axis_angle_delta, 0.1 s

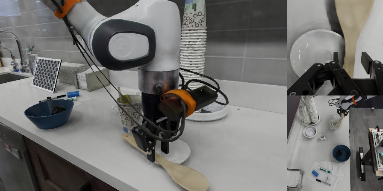R 474 -346 42, -1 3 -100, -97 23 1, 45. Camera 133 -573 341, 75 58 -33, 59 -80 -6

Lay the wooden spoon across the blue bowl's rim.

position: -0.2 0.3 -0.6; rotation: -0.80 -0.16 -0.57 1.7; gripper: 4.4
